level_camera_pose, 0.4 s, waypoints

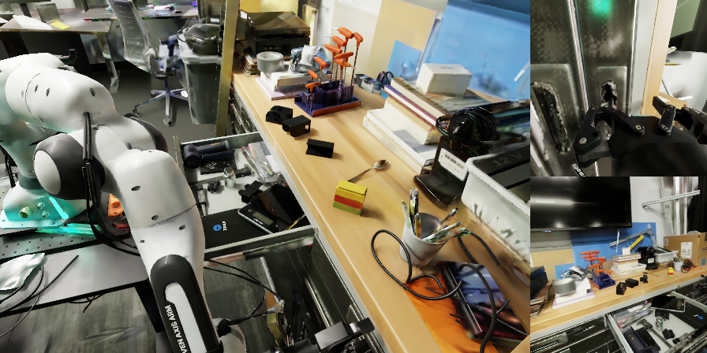R 201 584 267, 92 -25 29, -24 -97 -7, 84. Camera 859, 0 63 78, 100 0 0
R550646317592475529476403493084

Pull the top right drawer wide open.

R550646316592474529475403492084
